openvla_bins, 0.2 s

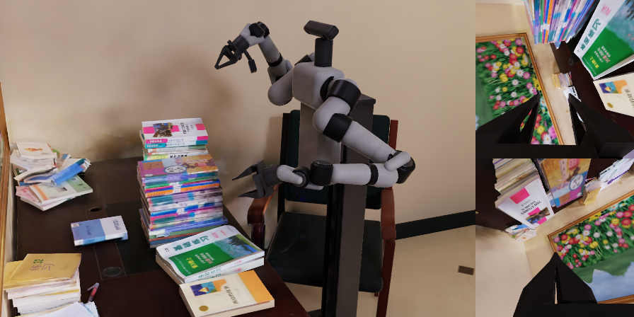R -72 -336 2062, -72 69 -2, -1 -3 -100, 0. L 4 84 1687, -89 30 34, 35 93 8, 49. Camera 967, 0 -94 -34

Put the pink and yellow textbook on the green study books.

128 128 128 128 128 128 0 127 144 139 137 127 126 141
